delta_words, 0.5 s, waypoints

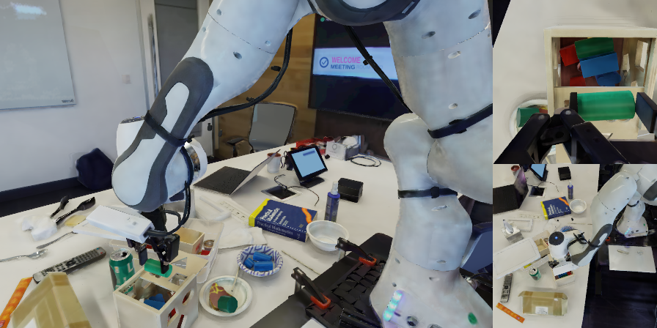R -202 454 546, 0 100 0, -91 0 42, 60. Camera 651, 1 34 94, 100 -3 0

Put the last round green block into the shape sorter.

R left 12 down 27 near 23 tipaway 0 close 39
